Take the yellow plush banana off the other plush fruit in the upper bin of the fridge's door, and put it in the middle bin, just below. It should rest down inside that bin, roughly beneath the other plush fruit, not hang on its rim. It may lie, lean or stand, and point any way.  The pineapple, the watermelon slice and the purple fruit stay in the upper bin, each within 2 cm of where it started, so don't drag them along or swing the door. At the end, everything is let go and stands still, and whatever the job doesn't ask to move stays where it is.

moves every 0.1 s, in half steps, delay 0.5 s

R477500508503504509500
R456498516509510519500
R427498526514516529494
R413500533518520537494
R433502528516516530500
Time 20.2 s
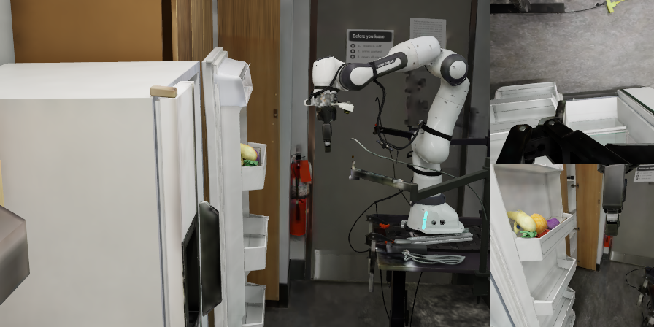C515 R581666927506599485489485402088e694587965

R430502531516516530500
R423500535517518534500
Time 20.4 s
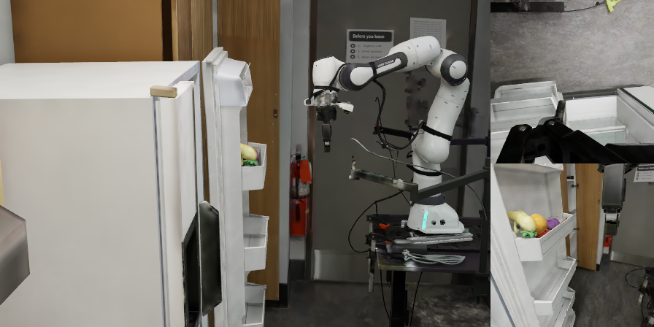C515 R580666927504599485489485402088e694587965

R435500531514516529500
R430500531516516530495
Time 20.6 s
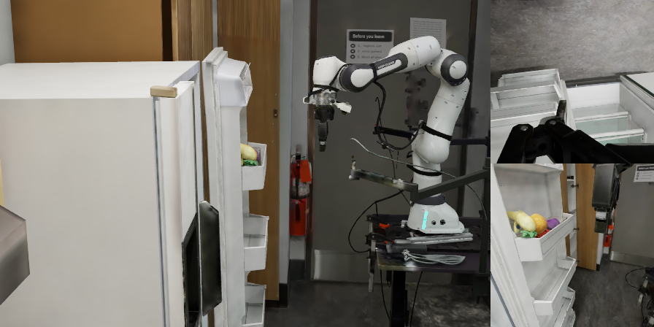C515 R574665929496599488486487402084e694587964

R421500535517518534495
R433500530515516527500
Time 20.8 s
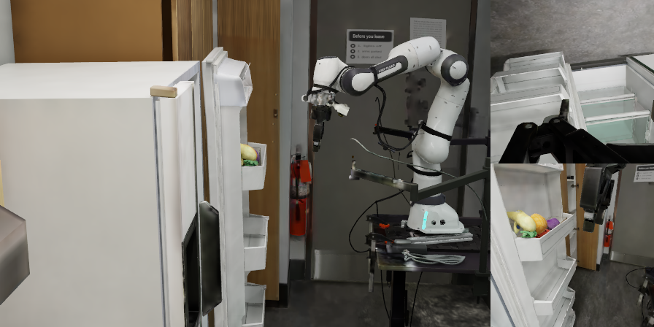C515 R569665930488599491483489402081e694587964

R428500531514516529500
R419498532515518534500
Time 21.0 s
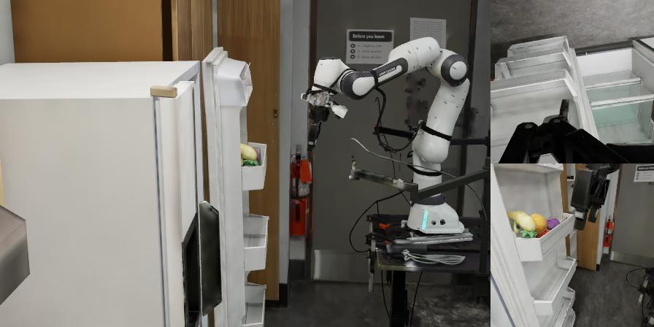C515 R564665932480598496480492402081e693587963

R433498528512514529500
R429500529514516531493
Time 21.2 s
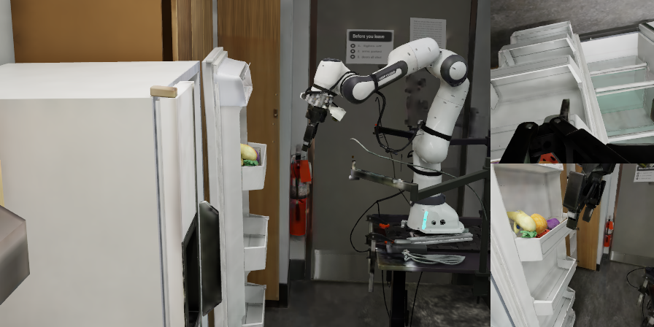C515 R559665934473596500477493403078e693587962

R422498531515518534493
R434498526512514529495
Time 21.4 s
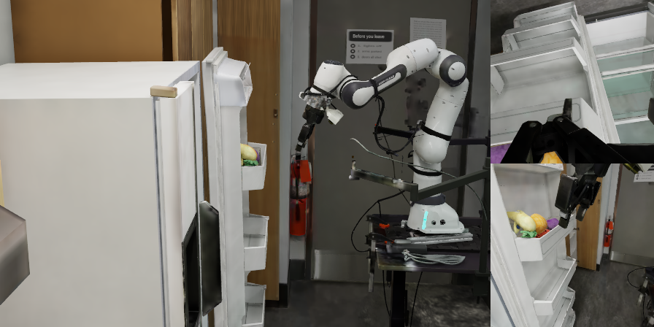C515 R553665936466594505474495404076e691587961

R428498525512514531500
R423494527511516533500
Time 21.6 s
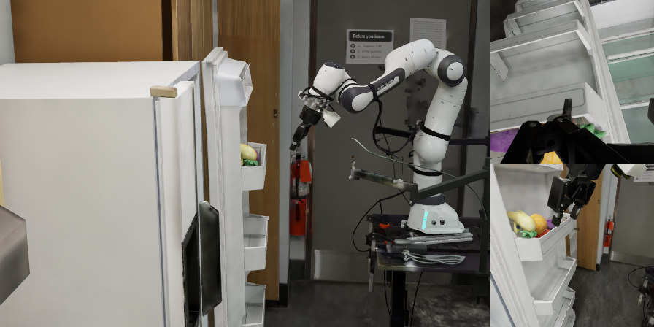C515 R549664938460591509471496404076e690587961

R431492523510514528500
R430492519509512526495
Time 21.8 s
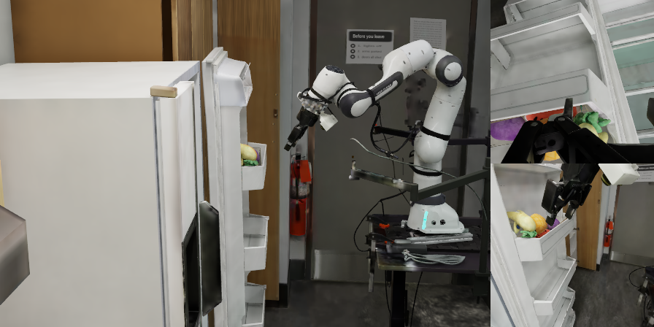C515 R543664940452587515467498406072e687587960

R433490516507510525495
R435488514506510523500
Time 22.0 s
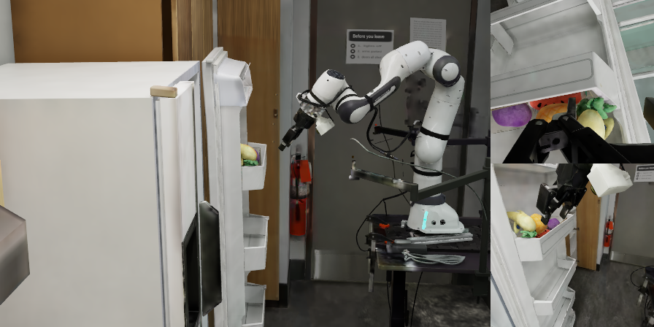C515 R538665942447582520464499407069e685587959

R442490512504508520500
R453490509502506515500
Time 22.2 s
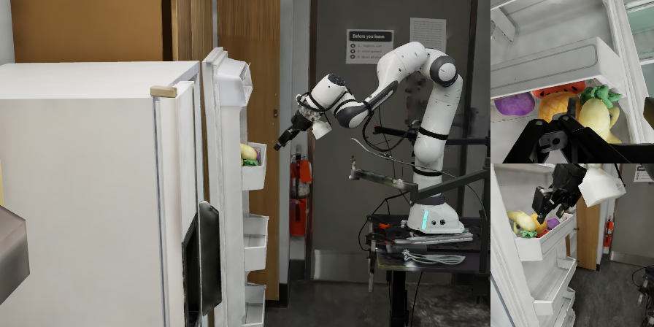C515 R534665944441577525460500408069e682587958

R460490509502506513500
R466490509503506511500
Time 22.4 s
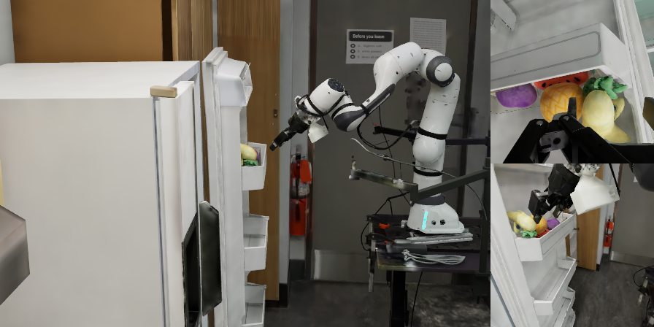C515 R530665946438572530457500410066e679587958

R468490509505506512500
R469490512505506510500
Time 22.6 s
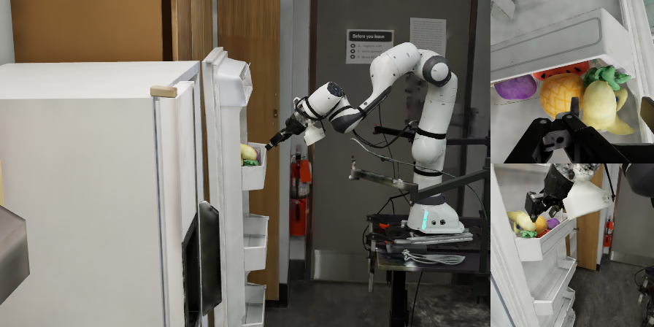C515 R527664947435569532455500410064e677587959

R469490512505506510500
R473490513503506509500
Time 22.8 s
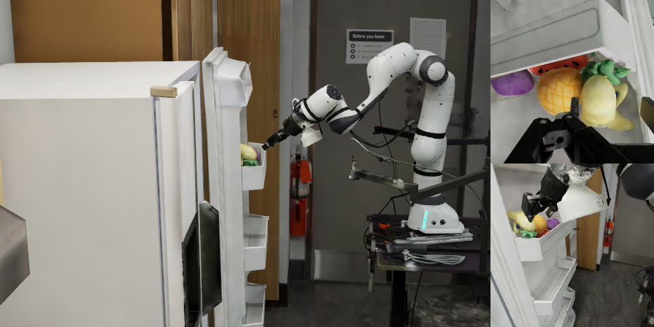C515 R523664948432566534454498411064e673588960

R478492510502506507500
R485492510503504505500
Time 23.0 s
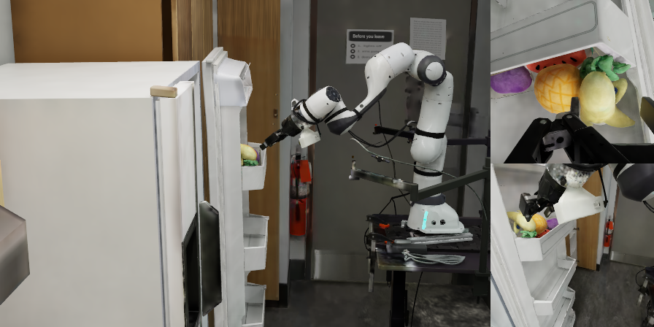C515 R522664948431564534454498411064e672588961

R489492507
R491490508
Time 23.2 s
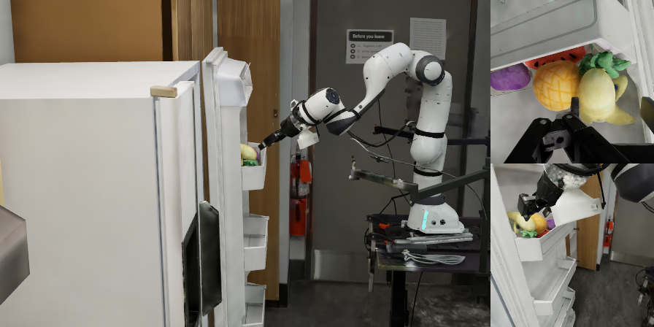C515 R520664948430562536453497412064e670588961

R491490508
R491490508
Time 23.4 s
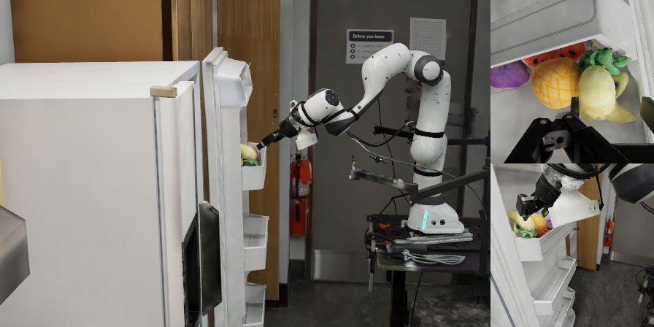C515 R519664948429561536452497412064e669588962

R492492506
R495496503
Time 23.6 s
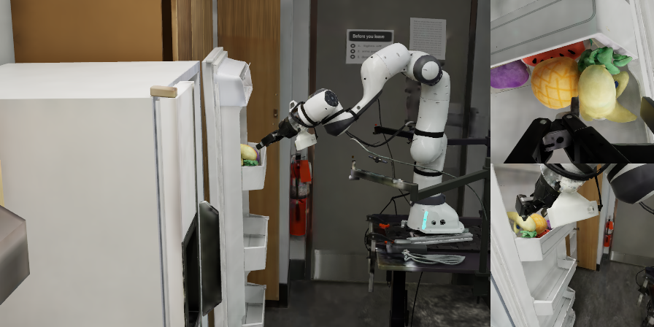C515 R518664949429560537452497412064e668588962

hold
hold
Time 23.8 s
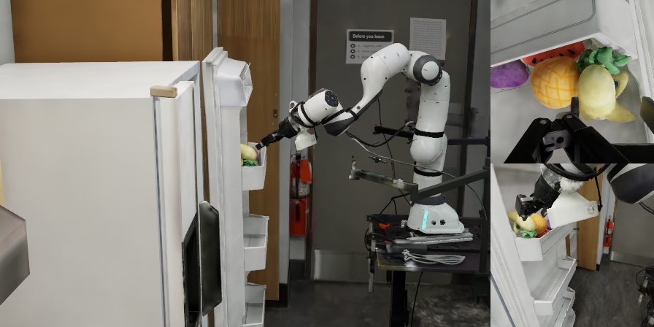C515 R518664949429560537452497412064e668588962

hold
hold
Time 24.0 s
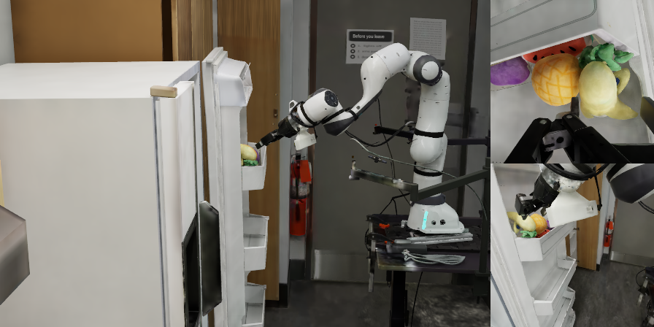C515 R518663949429559538452497413064e668588962

hold
R485518508
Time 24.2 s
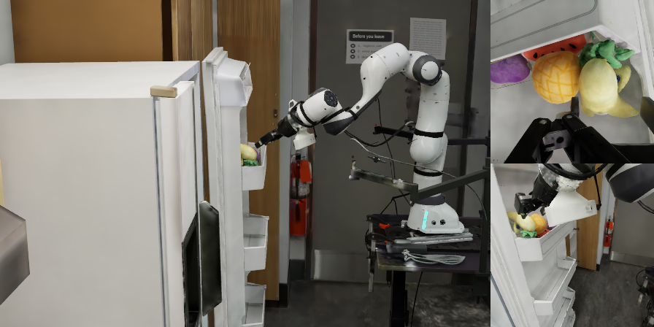C515 R517663949428559538451497413064e668588962

R468534516
R454548522
